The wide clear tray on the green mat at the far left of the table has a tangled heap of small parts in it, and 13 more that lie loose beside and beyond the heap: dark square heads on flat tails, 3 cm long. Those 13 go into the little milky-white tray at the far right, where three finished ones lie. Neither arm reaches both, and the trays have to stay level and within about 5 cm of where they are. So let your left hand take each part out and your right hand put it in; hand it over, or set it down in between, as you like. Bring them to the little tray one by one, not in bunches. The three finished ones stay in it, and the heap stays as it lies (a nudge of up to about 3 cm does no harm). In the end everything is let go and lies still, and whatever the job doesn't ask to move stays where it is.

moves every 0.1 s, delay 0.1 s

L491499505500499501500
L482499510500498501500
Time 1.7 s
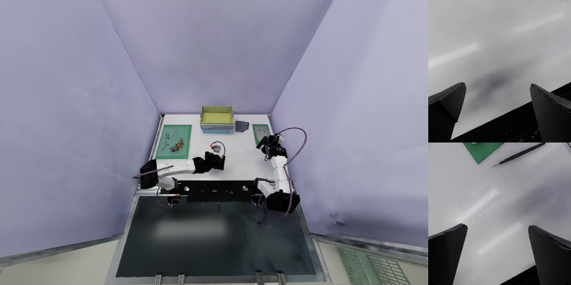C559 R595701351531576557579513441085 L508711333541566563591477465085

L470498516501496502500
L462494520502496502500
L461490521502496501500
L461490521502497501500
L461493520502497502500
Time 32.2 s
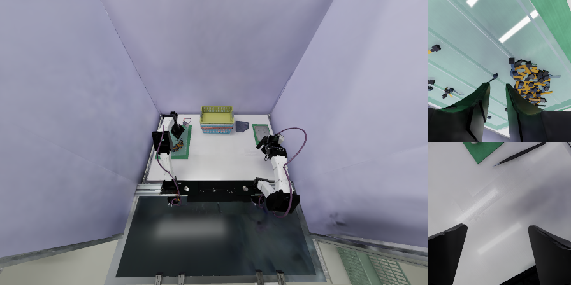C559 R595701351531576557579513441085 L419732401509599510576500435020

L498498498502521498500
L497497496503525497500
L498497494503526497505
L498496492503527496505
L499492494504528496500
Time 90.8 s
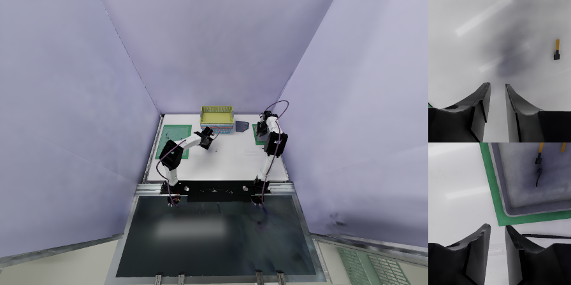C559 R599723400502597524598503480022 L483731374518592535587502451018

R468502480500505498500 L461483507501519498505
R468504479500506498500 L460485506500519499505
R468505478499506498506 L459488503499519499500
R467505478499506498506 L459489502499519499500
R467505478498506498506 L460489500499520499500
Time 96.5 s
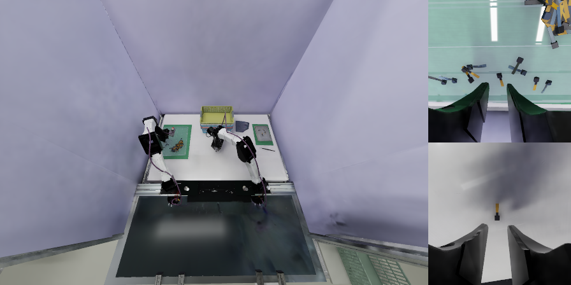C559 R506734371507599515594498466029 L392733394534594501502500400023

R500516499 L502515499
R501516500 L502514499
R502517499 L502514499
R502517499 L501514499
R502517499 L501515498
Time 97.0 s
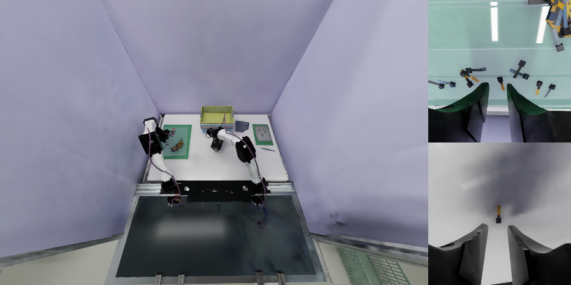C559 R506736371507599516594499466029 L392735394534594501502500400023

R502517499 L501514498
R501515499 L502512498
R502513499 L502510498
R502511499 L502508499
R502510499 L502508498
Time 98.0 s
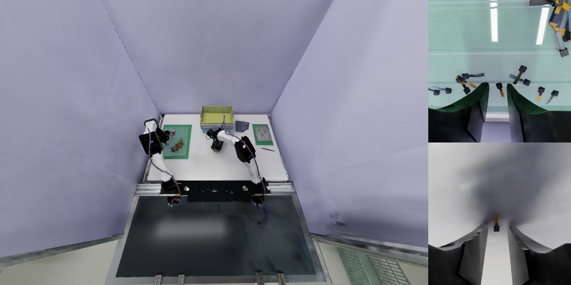C559 R506740370508599515594498466029 L393738394534594501502500400023

R500502501 L501503498
R500502501 L501503498
R500502501 L501503498
R500502501 L501503498
L501503498
L501503498
L501503498
L501503498
L502503498
R500502501500500501476 L501503498499499499483
R500502501500500501476 L501503498499499499483
R502502499499500500483 L501503499499500499489
R501499499 L502503501
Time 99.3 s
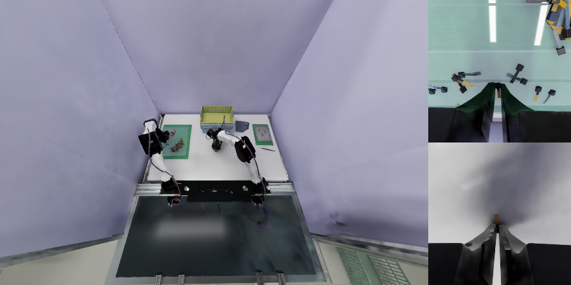C559 R506740371507599515594499466006 L392739393534594500504499400006

L502502501
L502502501
R501493499 L502496501500500500506
R501487499 L502489501
R501483499 L501485501
R501478500 L501480502
R500478500 L501480503
R499479501 L501480502
R500482501 L501482502
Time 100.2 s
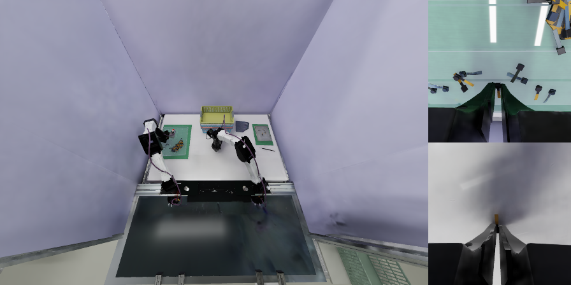C559 R506739371507599515594498466006 L392738393535594501504499400006

R500483500 L501484500
R499483501 L501484501
R499483501 L500484501
R499485502 L500486501
R500489500 L500490500
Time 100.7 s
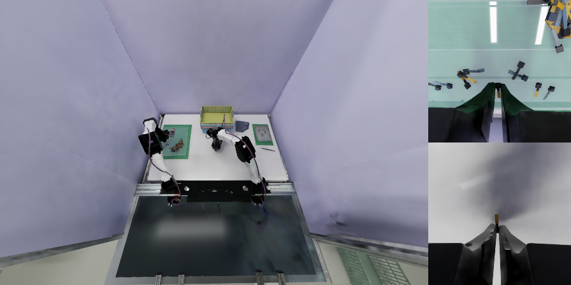C559 R506737371507599515594498466006 L392736394535594501503500400006

R501492499 L500494498
R500494500 L499495500
R499494501 L499495501
R498494501 L498496501
R498494501 L498496502
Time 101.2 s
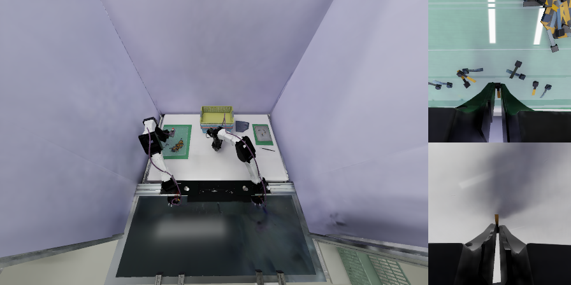C559 R507736370508599513594497465006 L393735393535594500503498400006

R498494501 L498496502
R498496501 L498496502
R499498501 L499496501
L499497501
L499497501
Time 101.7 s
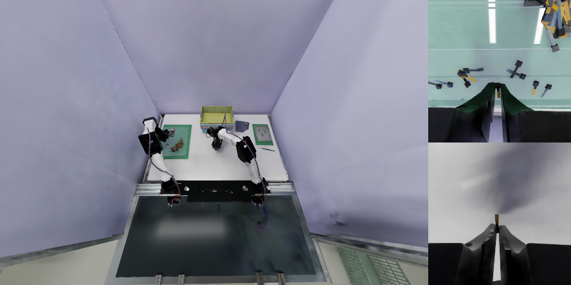C559 R506735371507599514594499465006 L393735393535594500503499400006

L499497501
hold
hold
hold
hold
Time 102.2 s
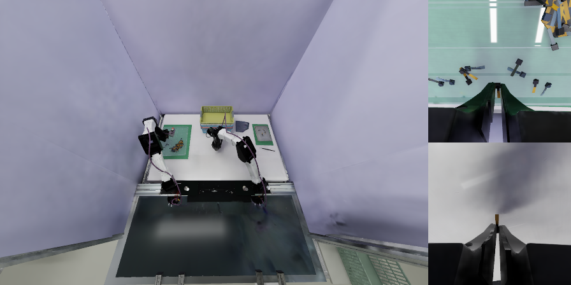C559 R506735371507599514594499465006 L392733393535594501504500400006

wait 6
R507494500 L506495499500499500500
R514487500500499499500 L512488497500498500500
R528483500 L525485494500495500500
R539481499501498499500 L535485491500493500500
R550484497 L542491488499491499500
R551489498 L543496490499489499500
R549495500500497499500 L542501492499488498500
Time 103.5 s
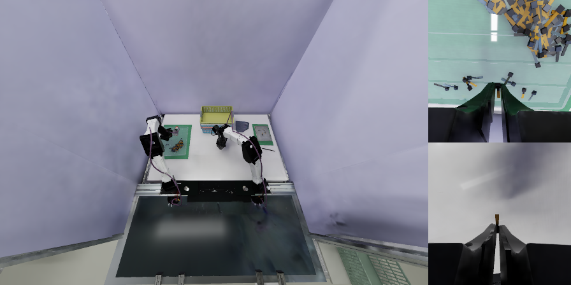C559 R517728371507599515594499465006 L403727391533594503508501400006

R548499502501496499500 L542503493499487498500
R546501503501495499500 L542503493500487498500
R545500504501495500500 L543503493500487498500
R544500506501495500500 L543502494500487498500
R545501506501495500500 L543503495500486498500
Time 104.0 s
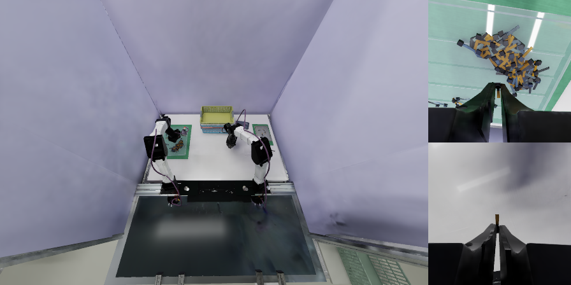C559 R536726372507598516594499466006 L420726386532595506519500402006

R545502506500494500500 L542505495500486498500
R545502506500494500505 L542506493500486498500
R544502507500494500500 L541506493500486498500
R544502507500494500500 L540505494500486499500
R543502508500494500500 L540505495500486499500
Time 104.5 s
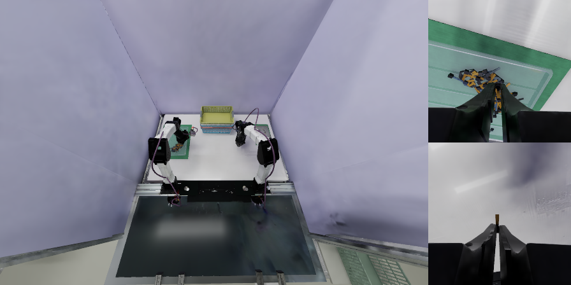C559 R555724375507598517594499467006 L438725382532594510530500405006

R543503509501494500500 L540506495500486500500
R542503511501494500500 L540506495500486500500
R542502512501494500500 L539506495500486500500
R541502514500494500500 L539505495501485500500
R540501518501494500500 L538506495501485500500
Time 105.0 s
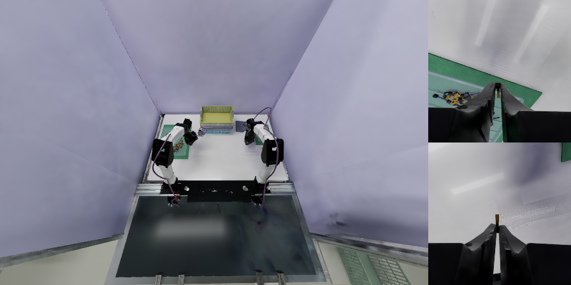C559 R573723379506598518595500469006 L455725379530594513541500409006

R540501523501494500500 L539506495501485500500
R540506522499494500500 L539505496501485499500
R540511520497494500500 L539506497501485499500
R539513518496494500500 L540506497500486500500
R538512518497494501500 L540507498501486500500
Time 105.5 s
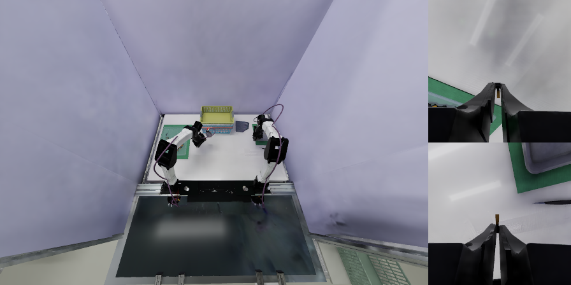C559 R590721387507597523596500471006 L471725374528594517552500415006

R538511518497494501500 L542508500501486500500
R538512519497494501500 L543509503501486500500
R538513520497495501500 L544512505501485500500
R536515519496495502500 L541513505501486500500
R534516518496495502500 L538513505501487500500
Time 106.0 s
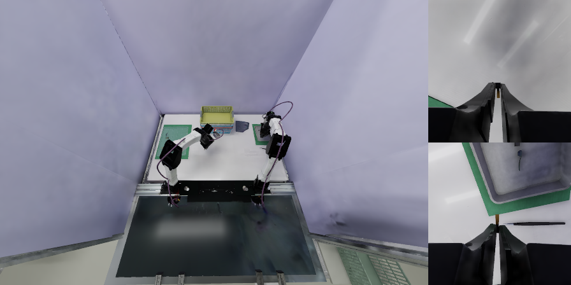C559 R607720396508597525596499474006 L488725370526595520562500421006

R529517515496495502500 L533513506501488500500
R524518513496495502500 L529513507502489500500
R518518509495496503500 L523514507501490500500
R515519508496496503500 L520515507501492500500
R512520505496497503500 L518515509502493500500
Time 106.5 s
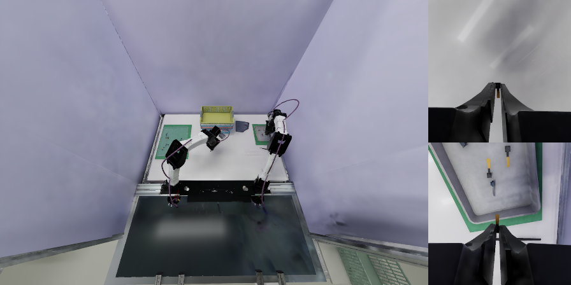C559 R619721403507596525597499477006 L499727367524595522569499428006

R509521503496498503500 L516516509502494500500
R507520504496498503500 L515516509502496500500
R506520504497498503500 L513516510502496500500
R503519502497498503500 L510514511502497500500
R502520500496499503500 L510514511502498500500
